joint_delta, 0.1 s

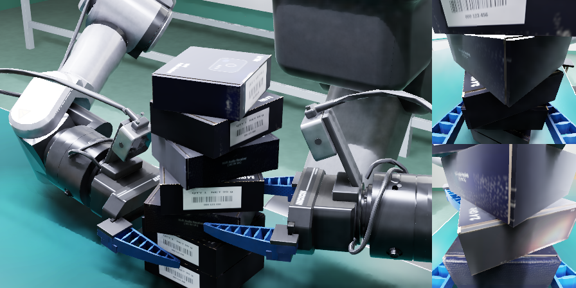R joints -37 -26 33 -50 53 -68 -23, 373 38 33, 0 98 -18, 100 0 0, 92. L joints -9 43 -26 -89 -38 -48 22, 367 75 90, 38 -92 -7, -92 -38 0, 92. Camera 885 463 465, -72 -56 -42, -62 79 1

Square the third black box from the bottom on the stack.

R500500502502496500497491 L500500500500500500500491
